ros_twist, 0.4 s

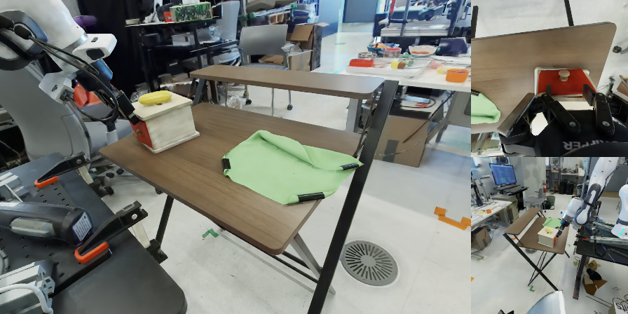R 502 225 100, 35 6 -93, -4 100 5, 60. Camera 295 -458 342, 54 66 -52, 73 -68 -10

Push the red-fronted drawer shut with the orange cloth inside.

twist: {linear: {x: -0.011, y: 0.000, z: 0.028}, angular: {x: 0.00, y: 0.02, z: 0.02}}
gripper: {position: 0.060}
